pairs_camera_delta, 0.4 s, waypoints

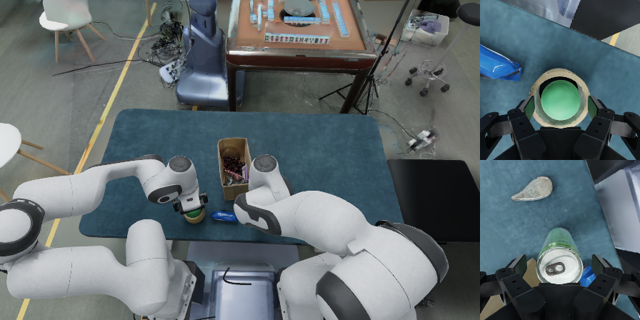R 72 176 1062, 0 51 86, -44 77 -46, 85. L -200 204 1116, -2 59 81, -94 25 -21, 70. Camera 1136, 0 -51 -86

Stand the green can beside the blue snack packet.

R: position x=+6 y=-28 z=-37 rotation rx=+0.0 ry=+0.4 rz=-0.1 grip=+1 | L: position x=-4 y=-29 z=-40 rotation rx=-0.1 ry=+0.3 rz=+0.2 grip=-1
